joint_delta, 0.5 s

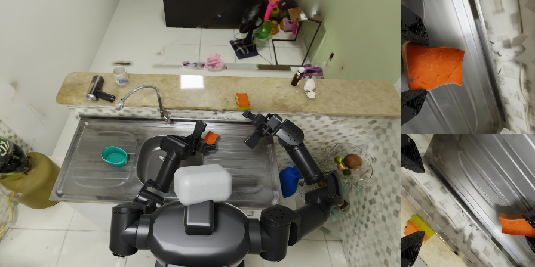R joints -52 -53 37 -101 41 -20 70, 606 -246 336, 63 16 -76, 41 76 51, 92. L joints -33 0 -21 -97 21 79 3, 579 -31 166, 57 -41 -71, -50 -86 10, 67. Camera -172 -10 1349, 57 2 -82, 4 -100 0

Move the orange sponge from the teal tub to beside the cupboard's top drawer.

R282605618715650190424500 L366500297735759326726495
